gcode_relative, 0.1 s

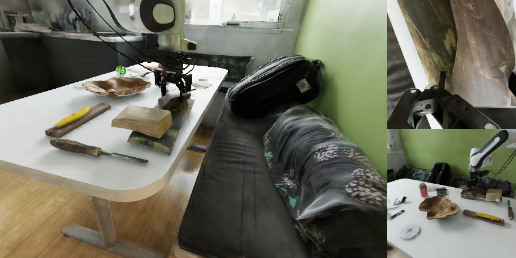R 713 -141 65, 3 0 -100, -7 100 0, 79. Camera 181 -561 302, 76 46 -47, 54 -84 6

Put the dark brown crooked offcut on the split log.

G91 G1 X0.0 Y0.0 Z0.0 A0.0 B0.0 C0.0 S38.3
